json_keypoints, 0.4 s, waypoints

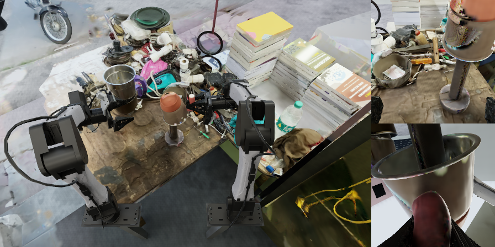R 382 -59 271, -1 99 -13, -97 2 23, 25. L 371 192 244, 40 -88 -24, -91 -42 2, 92. Camera -141 -30 940, 54 -2 -84, -1 -100 2
{"right": {"points": [383.3, -178.0, 286.2, 404.2, -59.4, 266.0, 360.2, -58.5, 276.3]}, "left": {"points": [322.2, 298.3, 273.1, 320.2, 168.9, 245.2, 421.4, 216.0, 242.9]}}

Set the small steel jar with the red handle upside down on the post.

{"right": {"points": [381.2, -178.0, 275.2, 389.5, -59.3, 257.2, 370.2, -58.8, 262.2]}, "left": {"points": [321.0, 297.6, 273.2, 320.0, 167.9, 246.0, 421.5, 216.4, 243.5]}}
